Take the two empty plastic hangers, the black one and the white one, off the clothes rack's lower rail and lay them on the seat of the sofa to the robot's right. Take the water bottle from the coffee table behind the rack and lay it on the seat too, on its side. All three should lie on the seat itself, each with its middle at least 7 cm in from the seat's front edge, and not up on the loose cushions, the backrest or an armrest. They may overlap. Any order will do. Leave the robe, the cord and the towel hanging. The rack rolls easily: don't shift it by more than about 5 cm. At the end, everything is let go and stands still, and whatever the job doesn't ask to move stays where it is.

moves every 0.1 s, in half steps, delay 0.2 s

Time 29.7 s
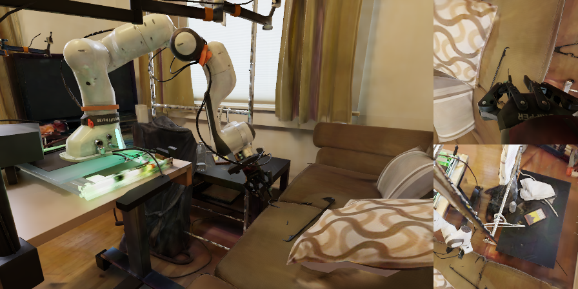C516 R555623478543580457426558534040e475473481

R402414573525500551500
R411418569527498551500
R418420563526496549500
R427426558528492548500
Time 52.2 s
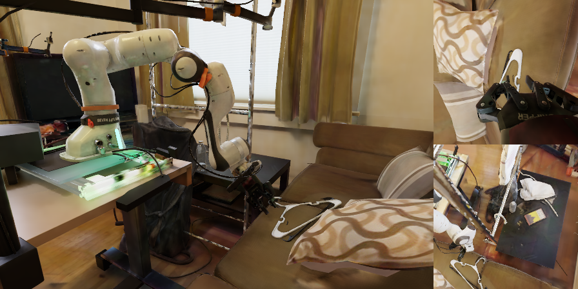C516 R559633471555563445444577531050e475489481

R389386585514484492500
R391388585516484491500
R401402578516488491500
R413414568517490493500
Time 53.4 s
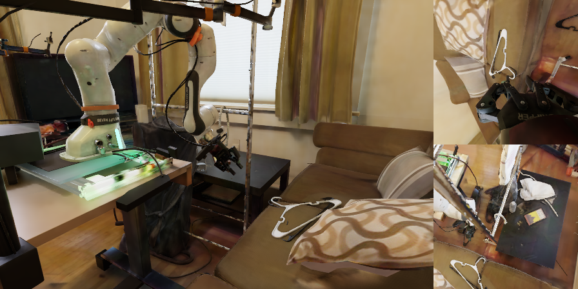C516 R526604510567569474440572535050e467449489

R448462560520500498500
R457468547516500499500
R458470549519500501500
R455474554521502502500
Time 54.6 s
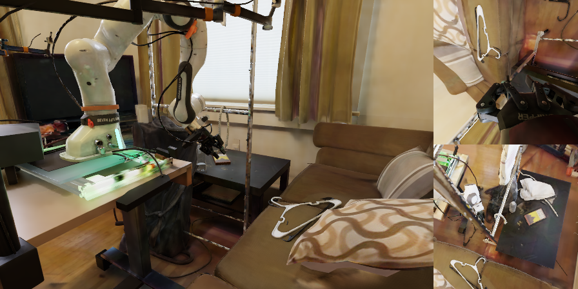C516 R509596538567574495437560549050e462441491

R451484568527502509500
R458486551523502508500
R457488554523504508500
R456490556525504507500
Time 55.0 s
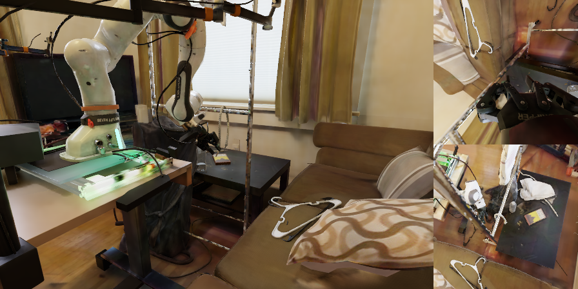C516 R503594548564576503434553554050e462441491

R451490568527504509500
R458496551523504508500
R457498554522504510500
R454500559524502512500
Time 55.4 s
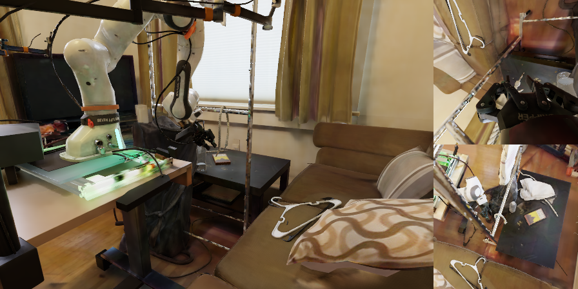C516 R496591560563577513433545559050e462440492

R447500571527502513500
R458504556522504512500
R459506560522504512500
R458508566524504512500
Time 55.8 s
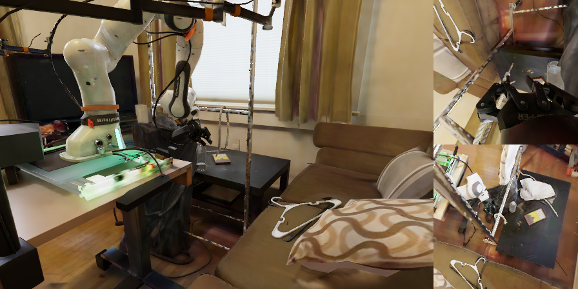C516 R490589569560577522431537562050e462441492

R456508579529502513500
R468510563522504510500
R471514566522502512500
R473518574524502512500
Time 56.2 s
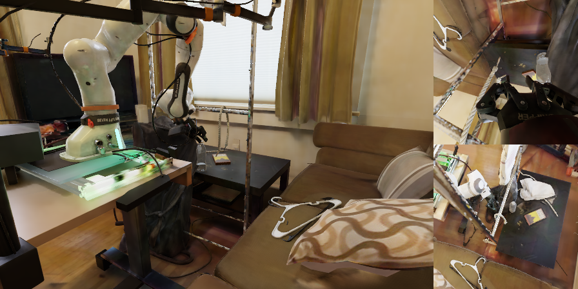C516 R483587579557576531429528564050e463443493

R471518587529502513500
R476522569522502512500
R478526569520502513500
R482528568520502511500
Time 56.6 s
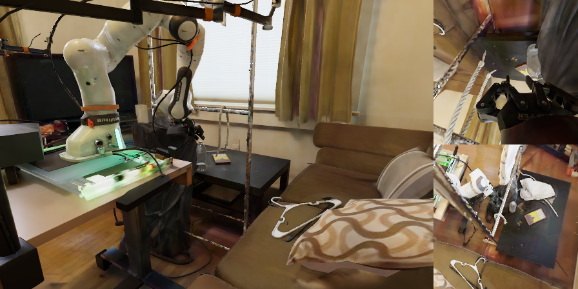C516 R479587590554574540427519565050e465448494

R482528568520502511500
R483528563518502512500
R486526547513502511500e507538525
R487526541511502509500e501530527
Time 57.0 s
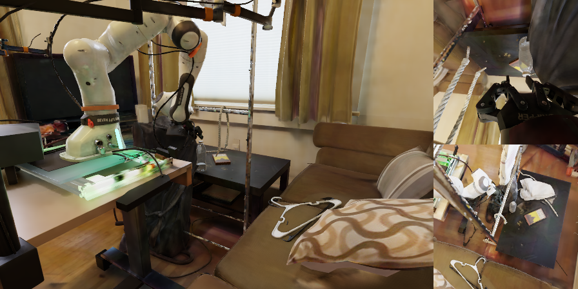C516 R477587599552572547425511565050e468454495

R488522537511502509500
R487520535509500510500
R488522530508500508500
R489522528508500508500
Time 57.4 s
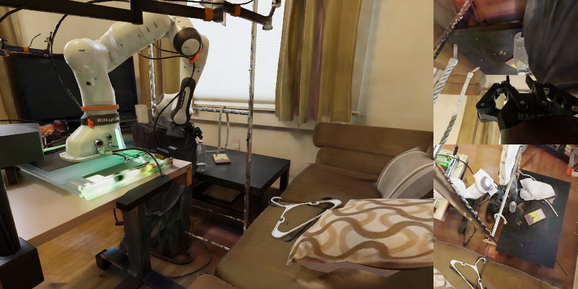C516 R475588604550570551425507566050e469458496

R489522526508500508500
R489524526507500510500
R488522522507502509500
R490520517505502509500e494508524
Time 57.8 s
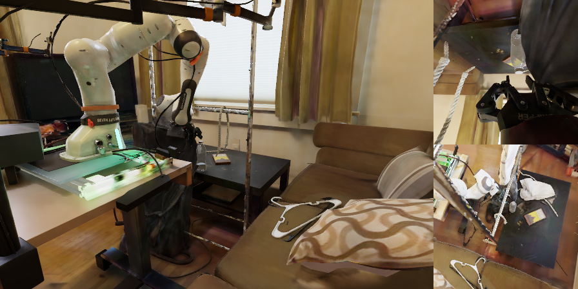C516 R475589607550569553424504565050e469460497

R489518513504502507500e494504524
R491518511502502508500
R493518506502502506500
R495518504502502506500
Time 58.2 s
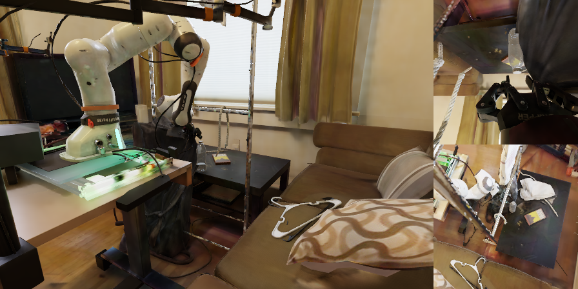C516 R474589609549568554424502565050e469461498

R497516503
R499510502
R499504502
hold
